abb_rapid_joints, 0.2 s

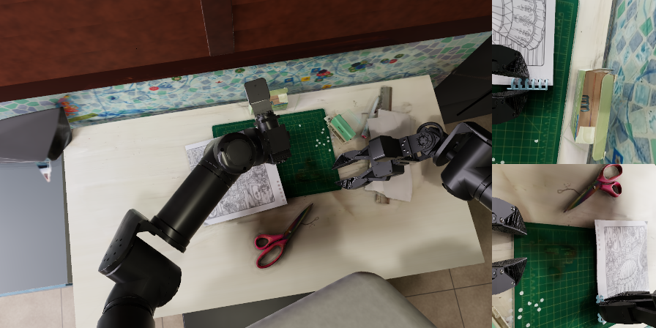R joints -27 -58 54 -86 -16 -1 56, 373 -212 14, 0 64 -76, 100 0 0, 31. L joints -44 4 -54 -65 102 34 70, 491 -56 20, 30 -7 -95, 10 -99 11, 15. Camera 200 48 1022, 23 -4 -97, -16 -99 0
T_ROB_R: MoveAbsJ [-27.4,-58.0,54.2,-85.9,-15.5,-1.2,55.6], vmax, fine, tool0;
T_ROB_R: g_MoveTo 31.4;
T_ROB_L: MoveAbsJ [-43.8,3.7,-54.1,-65.3,101.7,33.6,70.1], vmax, fine, tool0;
T_ROB_L: g_MoveTo 14.8;

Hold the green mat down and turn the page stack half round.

T_ROB_R: MoveAbsJ [-27.3,-57.9,54.4,-86.1,-15.4,-0.7,55.4], vmax, fine, tool0;
T_ROB_R: g_MoveTo 30.7;
T_ROB_L: MoveAbsJ [-44.1,5.6,-56.2,-67.9,101.7,39.0,67.0], vmax, fine, tool0;
T_ROB_L: g_MoveTo 0.0;
